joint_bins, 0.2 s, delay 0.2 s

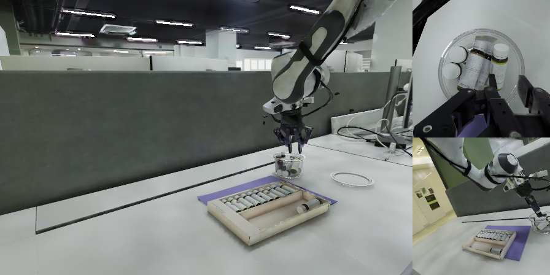R joints -15 45 -3 -91 -18 138 -116, 669 -256 104, 0 -27 -96, -93 -34 9, 26. Camera 150 499 354, 80 -55 -22, -57 -82 -2

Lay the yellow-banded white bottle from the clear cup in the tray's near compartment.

128 133 127 131 128 129 129 81
